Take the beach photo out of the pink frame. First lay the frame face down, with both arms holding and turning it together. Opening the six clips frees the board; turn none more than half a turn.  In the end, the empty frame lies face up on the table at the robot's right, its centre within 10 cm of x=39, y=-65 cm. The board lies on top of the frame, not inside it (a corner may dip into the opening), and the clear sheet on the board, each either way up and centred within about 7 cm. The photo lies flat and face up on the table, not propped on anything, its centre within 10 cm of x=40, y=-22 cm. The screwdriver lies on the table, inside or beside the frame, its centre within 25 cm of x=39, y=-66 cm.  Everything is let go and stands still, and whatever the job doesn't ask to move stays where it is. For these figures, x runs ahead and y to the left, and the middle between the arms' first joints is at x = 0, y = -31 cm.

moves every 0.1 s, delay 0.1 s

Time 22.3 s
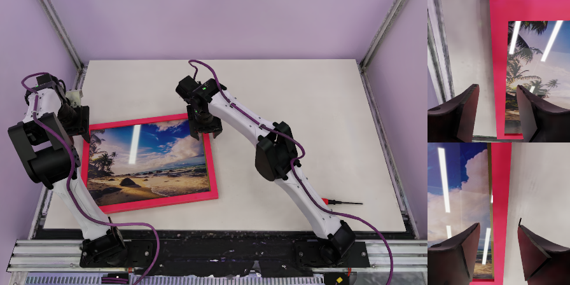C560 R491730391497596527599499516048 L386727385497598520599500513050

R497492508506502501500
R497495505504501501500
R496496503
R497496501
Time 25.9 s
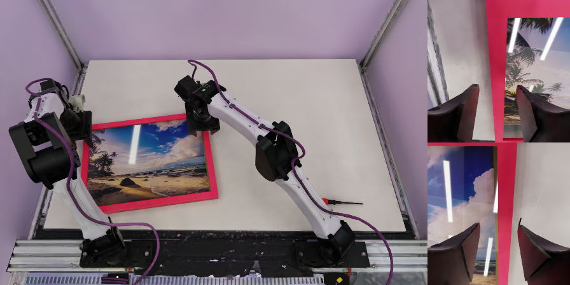C560 R488731395494594533599501515048 L387733383498598520599499514050

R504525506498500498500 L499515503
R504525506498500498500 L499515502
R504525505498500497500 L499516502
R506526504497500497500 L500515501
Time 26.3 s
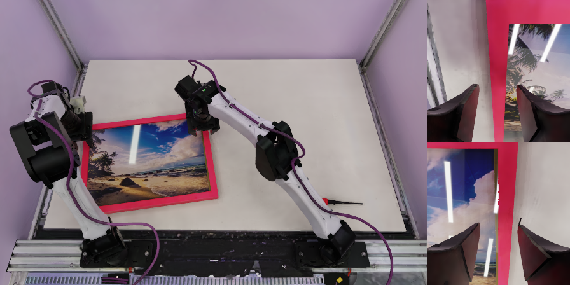C560 R488731396493594534599502516048 L387735384498598520599500514050

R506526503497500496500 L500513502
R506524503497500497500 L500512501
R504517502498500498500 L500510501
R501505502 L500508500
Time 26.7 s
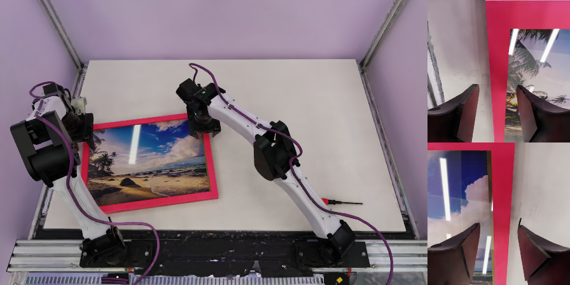C560 R489736396495595532599500516048 L386737385497598520599500514050

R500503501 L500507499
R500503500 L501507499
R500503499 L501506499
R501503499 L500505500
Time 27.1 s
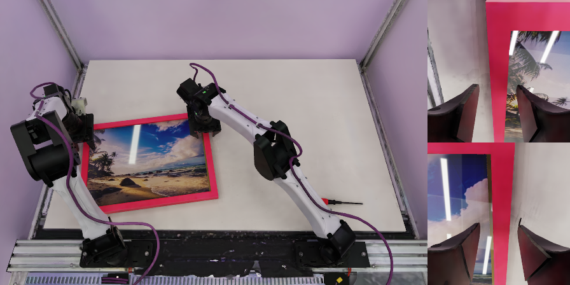C560 R489737397495595532599500516048 L386737385497598521599500514050

R501503499 L500505500
R501503499 L500505500
R501503499 L500505500
R501503499 L501505500
R501502498 L501505500
R501503499 L501504500
R501502499 L501504500
R501502499500500499460 L501504500499500500460
R501502499500500499460 L501504500499500500460
R502502498499500498464 L499504499499500500461
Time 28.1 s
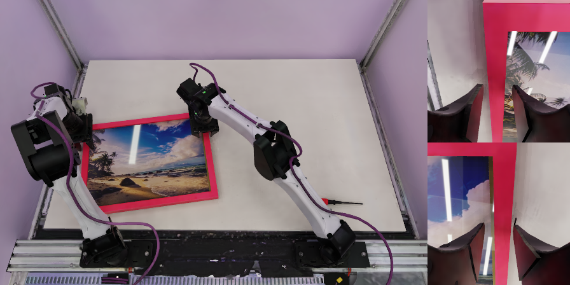C560 R489736397495594533599500516028 L387737385497598521599500515029

R499503496498500500481 L499502498499500499480
R499503496499500500481 L499502498499500499480
R499502496499500500481 L498502498499500499480
R500503496 L499502498
R500503497 L499502498
R501503498 L499502498
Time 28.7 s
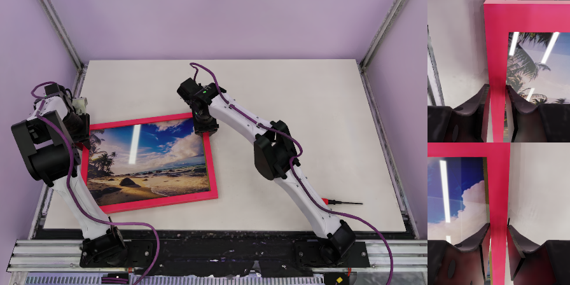C560 R490736398495594533599499516020 L387737385496598520599501515020

R501503498 L499502498
R501502499 L500503497
R500502499 L503503496498500498490
R500496503502500500490 L505497498499500498490
R500491506504500501490 L506491500500499498490
R506482508506500500490 L510481503502499498490
R511472510508500500490 L514472506505499498490
R516458515512500501490 L518458515510498499490
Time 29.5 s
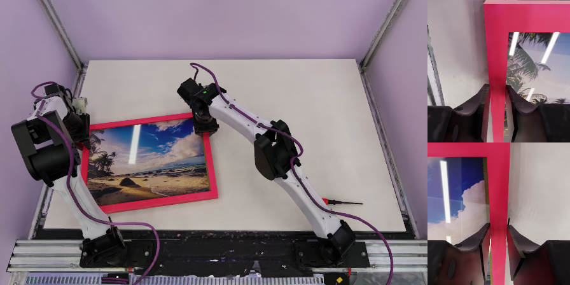C560 R490736398495594534599500516020 L387737385496598520599501515020

R521444521516501501490 L523445522515498500490
R526427527521501502490 L529428529522498501490
R528412531526501503490 L530414535528498502490
R534400528529501503490 L534405533533498503490
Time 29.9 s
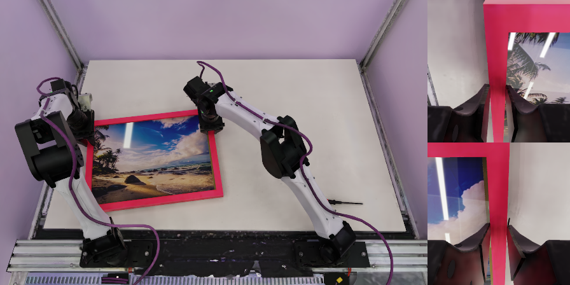C560 R495733400495592538599499514020 L392732388496597525599501513020

R540396522530501502490 L538404530535498502490
R544396516530500502490 L542407525536498501490
R546397513530500502490 L542408525537498502490
R546398512531500502490 L540406526539498502490
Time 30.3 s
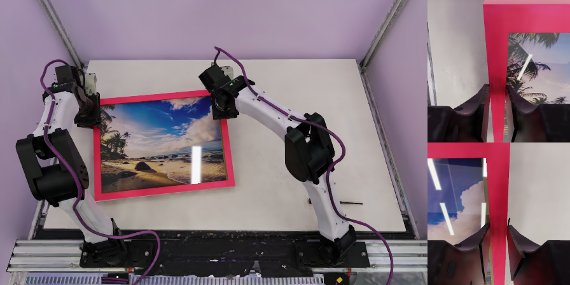C560 R507715403495583555599498511020 L404713393493588546599501512020

R544398511531500503490 L538403527542498503490
R542395513535501505490 L536400528544498504490
R540391514538502506490 L535397527547498504490
R538394508541502507490 L533398521548499504490
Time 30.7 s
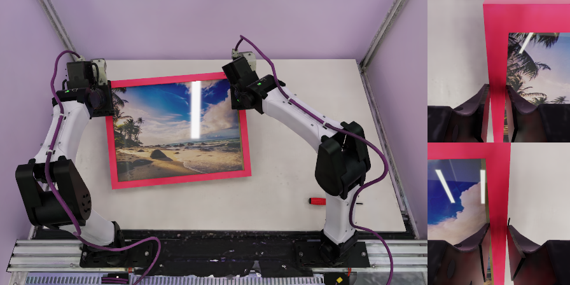C560 R523695405497568573600496507020 L419694397494572570600500509020

R536396501543503507490 L530401514549498503490
R532405489543502506490 L525409502549498503490
R531410482543502506490 L520415493548497502490
R529415477544502506490 L516418486549495502490
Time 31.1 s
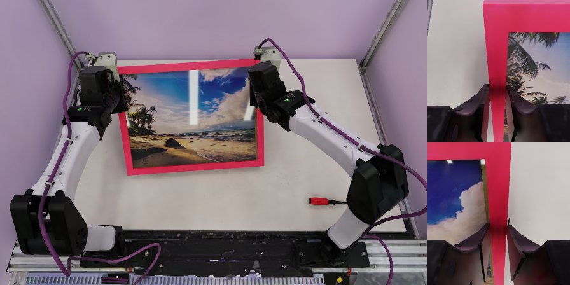C560 R533684401498550587600496504020 L430684396495551586600499506020

R528417473544502506490 L513418483549494502490
R528417471545502506490 L511416480550494502490
R528417468546502506490 L509414477551493501490
R527419465546501506490 L507412473552492500490
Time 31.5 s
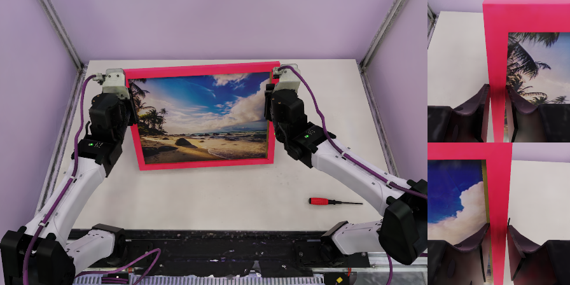C560 R542678392499525597600495502020 L438678389496526596600499504020

R528421463546501507490 L506411469553492499490
R527429462543501507490 L506418467551493498490
R526437460541500507490 L507425464548495496490
R522450464535500507490 L507441468540497495490
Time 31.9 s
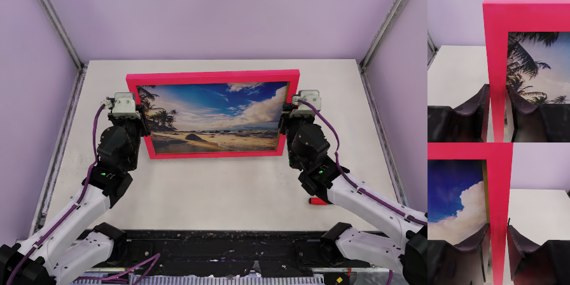C560 R551672382501496600600496499020 L447672381499495600600499501020

R518460468531499507490 L508454471533499494490
R512468477525498507490 L502464478527498494490
R509474482521498507490 L500472484523499493490
R505476487519498507490 L496475488520499493490
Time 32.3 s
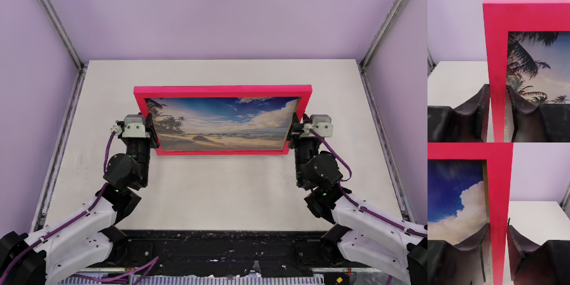C560 R556676374502481598600497497020 L453674375501479598600500499020

R502477490518498507490 L494475490519499493490
R500480493516498506490 L492478491517498494490
R500482494514498505490 L493481493515498494490
R499485495512498504490 L494485494512498496490
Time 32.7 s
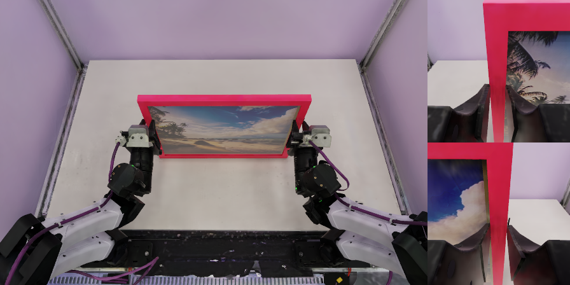C560 R557681373502478598600497498020 L453679374501476597600500499020

R499492496509498502490 L495494496508499497490
R499496497506498501490 L496498497505499498490
R499500498503499499490 L497502498502499499490
R499500498 L498502498
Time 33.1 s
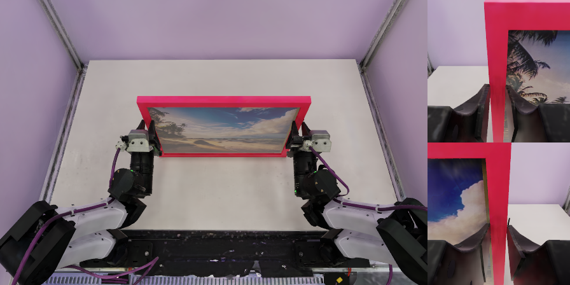C560 R556681373501473596600499499020 L453679374501470595600500499020

L497502498
L497502498
L497502499
L497502499
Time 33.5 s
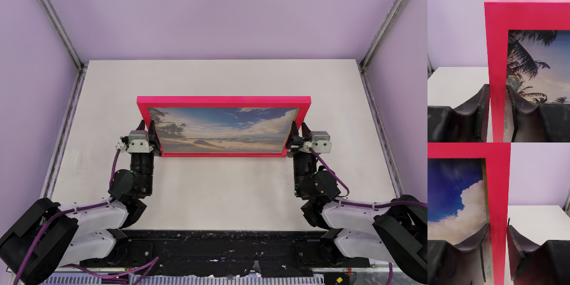C560 R556681373501472596600499499020 L453679374501469595600500499020

L497502499
L498502498
L499502499
L499502499
L499502500
L499502500
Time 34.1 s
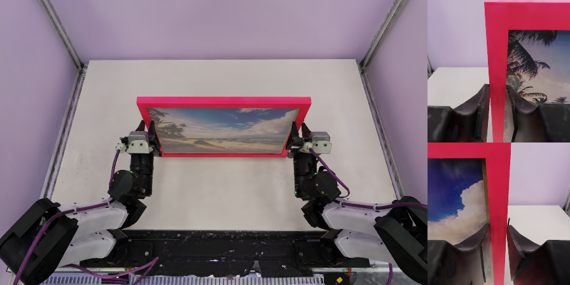C560 R556681372501472596600499499020 L453679373501469595600500499020

L499502500
L499502500
L499502500
L499502500
L499502500
L499502500
L499502500
L499502500
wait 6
L499501500500500500540
L499501500500500500540
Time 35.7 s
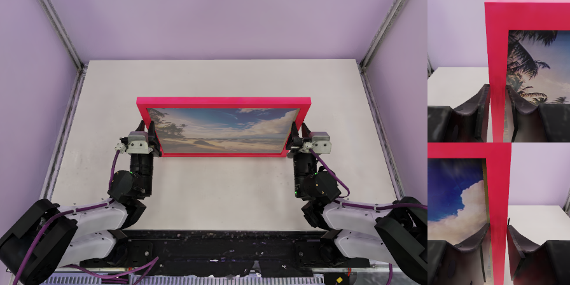C560 R556681372500472596600499499020 L452679373501469595600499499021

L499500499500500501536
L505486499505503501500
L503480492505507503500
L499478484503510504500
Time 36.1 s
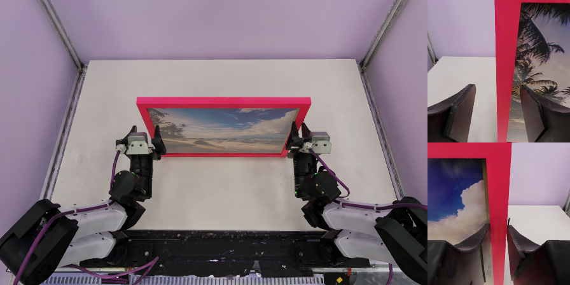C560 R556681372500472596600498499020 L450685373498476597600500502059

L495474477499518509528
L493479475493523515528
L497489484484530523520
L508493492476538528500
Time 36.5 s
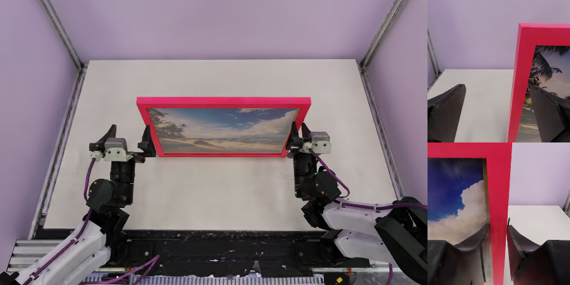C560 R556681372500472596600498499020 L440669364505467594600502495086

L515498499470544531500
L521495497470550528500
L521483495472554527500
L518468493476556526500
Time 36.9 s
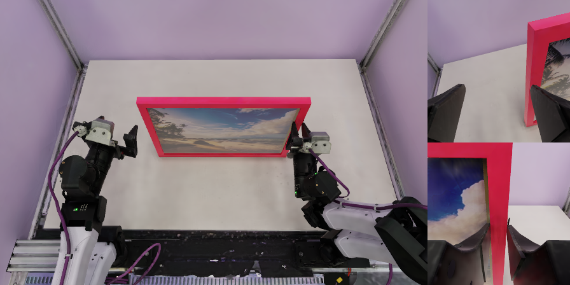C560 R556681372500472596600498499020 L436670368529499596594517472086

L524460492480558526500
L531461490482559524500
L544472488484556521500
L552485485483551519500
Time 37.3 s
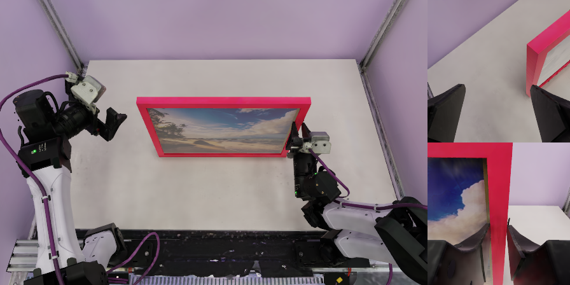C560 R556681372500472596600498499020 L436659373557529577573524436086

L557483484485547518500
L553482487486543518500
L548492490488535517500
L547500491490529516500
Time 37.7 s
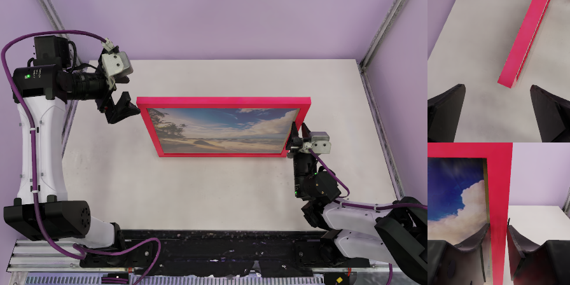C560 R556681372500472596600498499020 L452653375575553539534520408086

L546512489491523513494
L544515492493519510494
L538519493493515507495
L533520496493513505500
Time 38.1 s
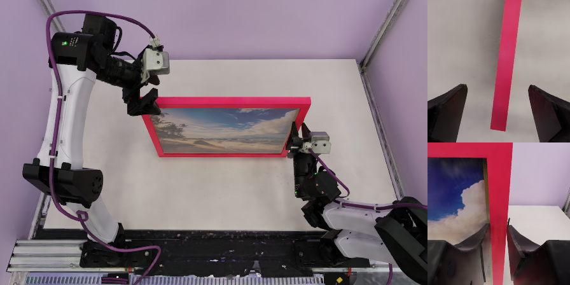C560 R556681372500472596600498499020 L469659375572568513507512401081

L526517497495509502500
L523512498497506500500
L518506497500504498500
L516503500502503497500
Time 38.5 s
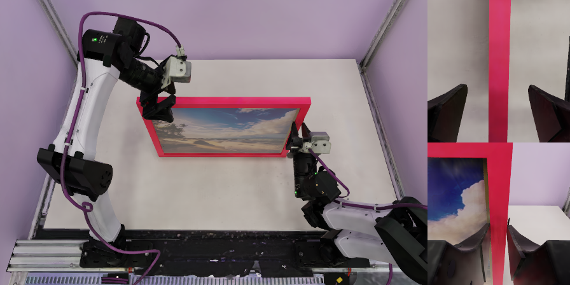C560 R556681372500472596600497499020 L474665373568573504501505400081

L513497503504503495500
L510490504506503494500
L509487503507503493500
L508487502506503494500
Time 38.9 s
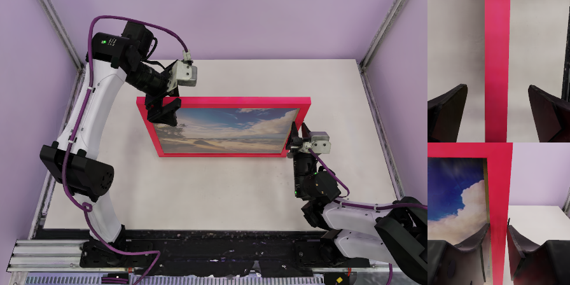C560 R556681372500472596600497499020 L476669373566575502501502400081

L508487502506503494500
L508485501506504494500
L508486501506504494500
L507486500505503494500
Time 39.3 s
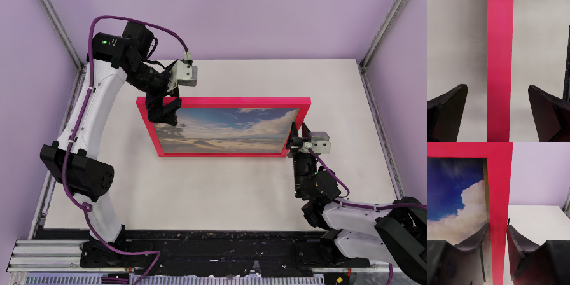C560 R556681372500472596600497499020 L476669374567574503501503400081

L507488499505503495500
L505490499504503496500
L503494499502502498500
hold
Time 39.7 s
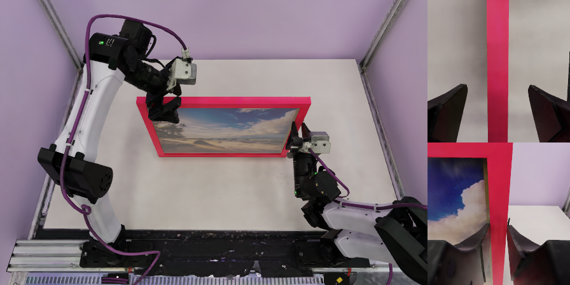C560 R556681372500472596600497499020 L478665374570571504499507400081

L500503500
L499505500
L499505500
L499505500
L499505500
L499505500
L499505500
L499504500
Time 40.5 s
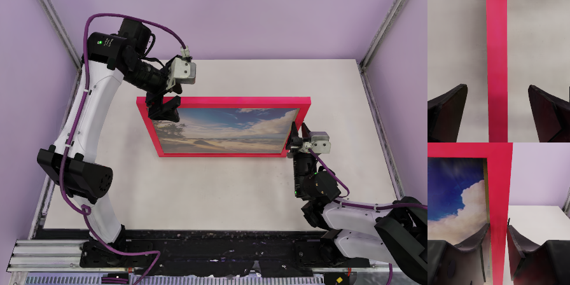C560 R556681372500472596600497499020 L478664374571570504498508400081

L499504501
L500504501
L500503502
L500502501
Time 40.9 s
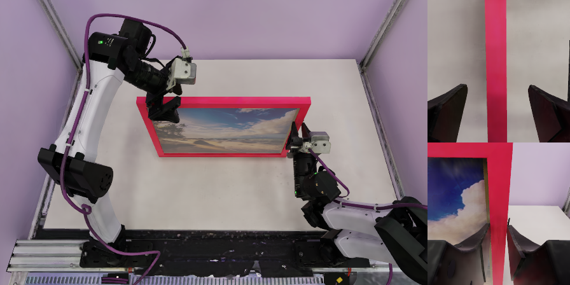C560 R556681372500472596600497499020 L478665374571571503498507400081

hold
hold
hold
L499500500501500500460
L499500500501500500460
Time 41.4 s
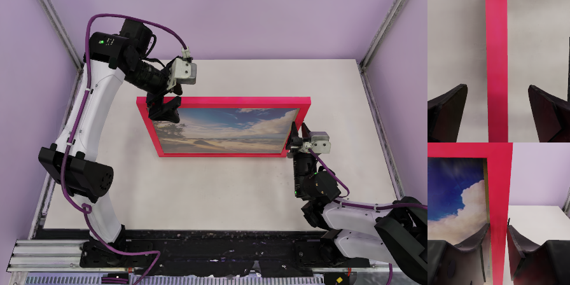C560 R556681372500472596600497499020 L478665374571571503498507400075

L499500500501499500460
L499500500501499500460
L499499501501500500462
L499496500502500500480
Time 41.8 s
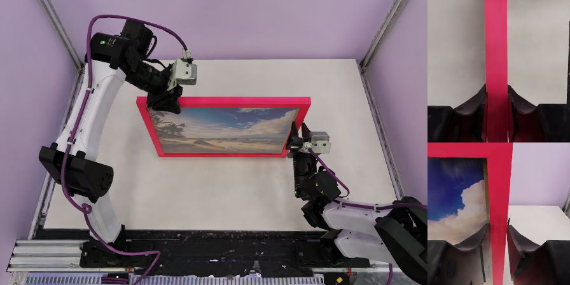C560 R556681372500472596600497499020 L478666374570571502498506400020

L499496500502500500481
L499496500502500500481
L499496500
L499496500
L499496500
L499496500
L499496500
L499496500
R500500500500500500540 L499496500
R500500500500500500540 L500497500
R500500499500499501537 L500497500
R502492497503499504500 L500497500
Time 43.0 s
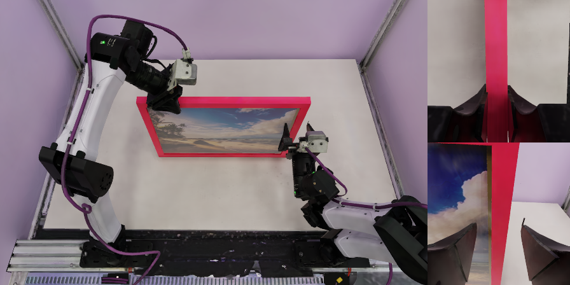C560 R555685373498476597600493500059 L478666374570571503498506400020

R506487488503497503500 L500497500
R508485479501494502500 L500497501
R513484471496488497528 L501497501
R514491470489483491528 L501497501
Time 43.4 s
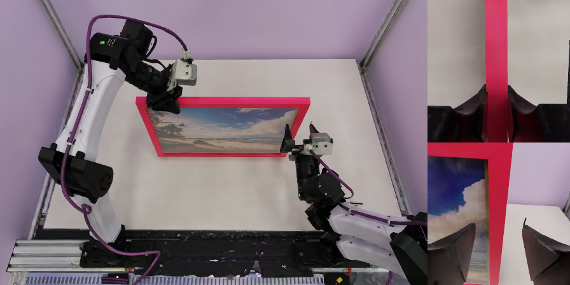C560 R558676367494470595600496505067 L478666374569572503498506400020

R512501479481477482520 L501497500
R506505488473472476500 L502498500
R500507496467465472500 L502498500
R494502495466459475500 L502498500
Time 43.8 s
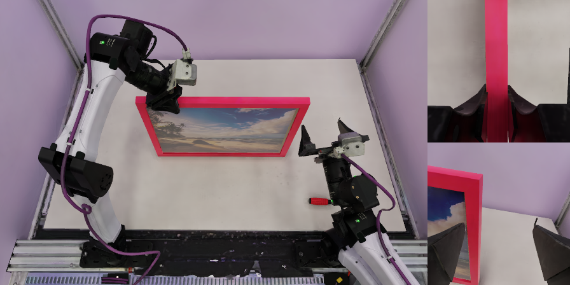C560 R570666363482480596597480514086 L477666374569572503498506400020

R484497494467453478500 L502498500
R483488495469451479500 L501498501
R480479494473451481500 L502498501
R473476491477451482500 L502498501
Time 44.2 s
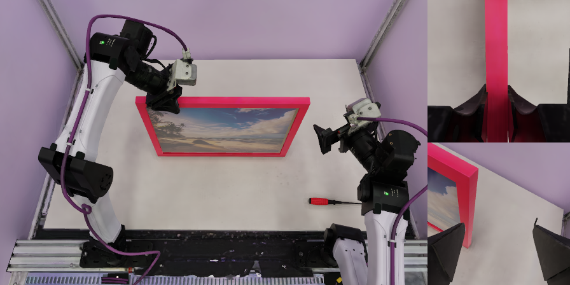C560 R573661367452518586581472551086 L477666374569572503498506400020

R461484489479454483500 L502498500
R457490489479459482500 L502498500
R454492489479462481500 L501498501
R456493491479466480500 L502498501
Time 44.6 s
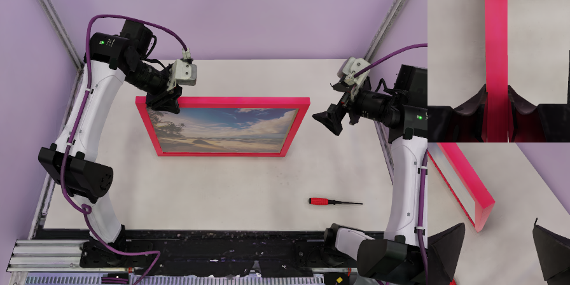C560 R563654371428540557551474582086 L477666374569572503498506400020

R460502494480472480500 L501498501
R461512494481476480500 L502499500
R463523491483482482494
R465527492486486484494
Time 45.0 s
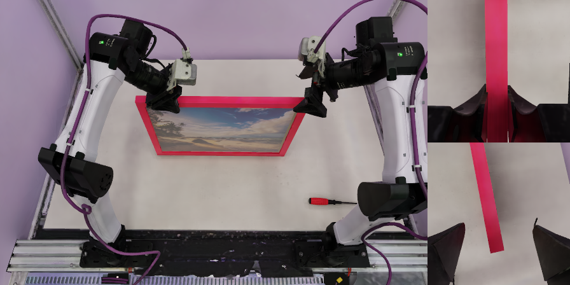C560 R546652374423559524516482597086 L477666374569572504498507400020

R471530493489491488495
R476527498492494491500
R482523502496498494500
R484522504497501496500
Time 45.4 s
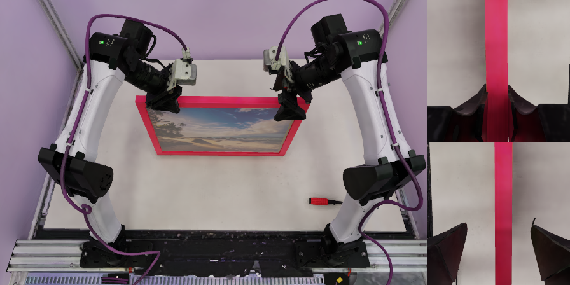C560 R535659371428569506500491600081 L477666374570572504498507400020

R489520506499503497500
R491512507501503498500
R495502506503503500500
R498496505504503500500
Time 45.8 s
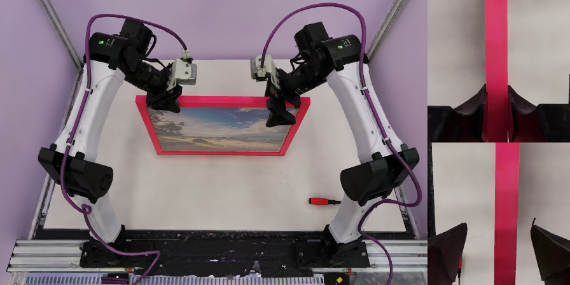C560 R531667372430572502499496600081 L478666374570571504498507400020

R500496502503503500500
R501495501502502500500
R501495500
R501495499
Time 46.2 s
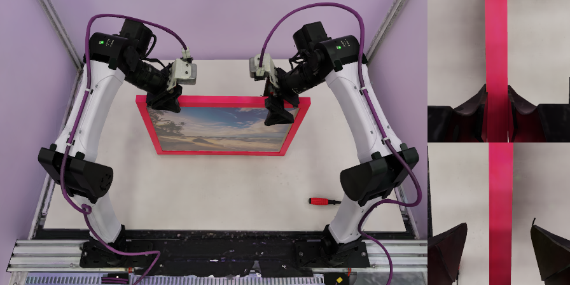C560 R531667373430572503500495600081 L478665374570571504498508400020

R501495499
R501495499
R501496499
hold
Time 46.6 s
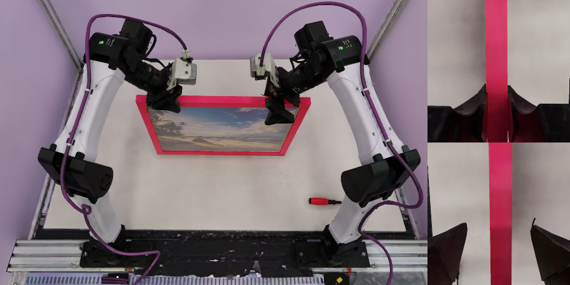C560 R531665372430571505501494600081 L478665374570571504498508400020

hold
hold
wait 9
R499501501500500500460
R499501501500500500460
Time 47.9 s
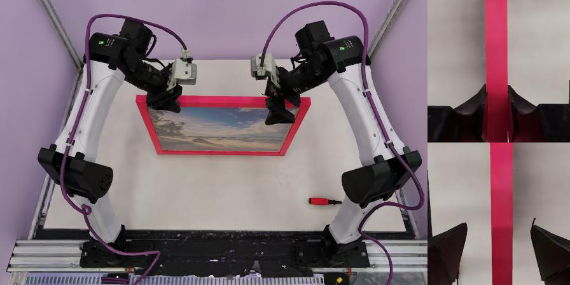C560 R531665372430571506501493600075 L478665374570571504498508400020

R499501501500500500460
R500501501500500500460
R500501501500500500462
R500501499500500500480
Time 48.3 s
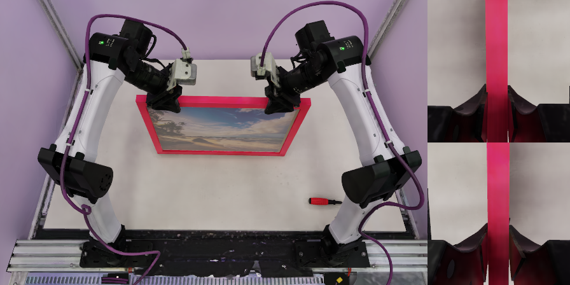C560 R531665373430571506501493600020 L478666374570571504497508400020

R499501499499500500481
R500501499499500500481
R500501499499500500481
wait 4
R499496494504500500490 L499495494503499500490
R499491488508500500490 L499491489507499500490
R499489482513500500490 L499488482513499500490
R500485478517500500490 L500484478517499500490
